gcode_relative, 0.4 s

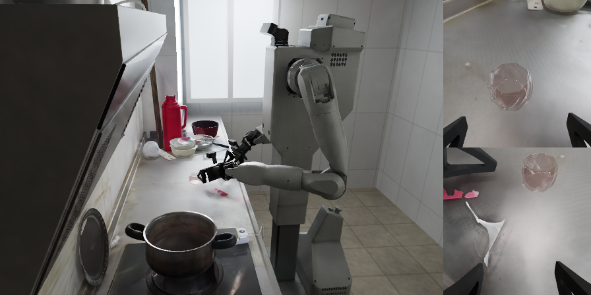R 298 -145 66, 71 45 -55, 53 -85 -1, 65. L 431 -13 78, 49 -77 -40, -84 -54 1, 89. Camera 528 1513 776, -11 -93 -34, -99 11 0

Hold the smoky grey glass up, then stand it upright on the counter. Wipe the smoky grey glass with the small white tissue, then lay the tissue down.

T1 G91 G1 X-1.2 Y2.0 Z-0.5 A-0.1 B0.1 C0.2 S66.2
T2 G91 G1 X1.7 Y-3.1 Z0.9 A-0.1 B-0.4 C-0.7 S89.3
